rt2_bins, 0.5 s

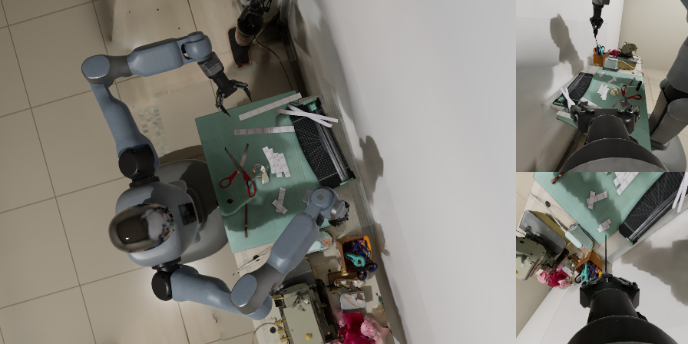R 637 -177 307, 31 -33 -89, 69 72 -3, 4. L 382 326 194, 28 -77 -58, -94 -35 0, 100. Camera 394 23 1987, -1 3 -100, 96 -28 -2

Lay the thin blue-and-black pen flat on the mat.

0 112 159 93 165 151 108 255 128 128 128 128 128 128 6
